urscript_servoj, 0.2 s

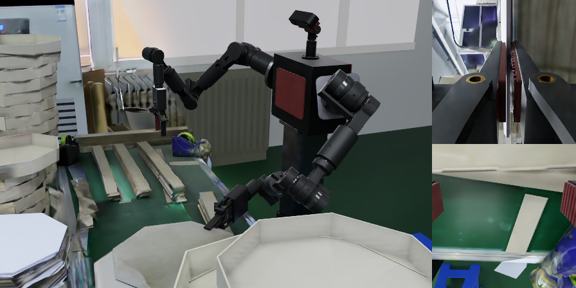R joints -69 61 125 -111 45 142 15, 444 -427 188, 0 2 -100, 2 -100 -2, 86. L joints 45 70 2 -91 11 131 -47, 510 445 171, 77 64 -4, -3 -3 -100, 3. Camera 938 1678 920, -32 -88 -34, -94 34 0
servoj([-1.1960, 1.0657, 2.1795, -1.9361, 0.7853, 2.4842, 0.2667]) # right
rq_move(0) # right
servoj([0.7825, 1.2233, 0.0373, -1.5877, 0.1871, 2.2905, -0.8132]) # left
rq_move(245) # left

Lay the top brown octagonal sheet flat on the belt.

servoj([-1.1875, 1.0650, 2.1758, -1.9324, 0.7836, 2.4860, 0.2687]) # right
servoj([0.7826, 1.2234, 0.0373, -1.5870, 0.1869, 2.2897, -0.8143]) # left
rq_move(255) # left
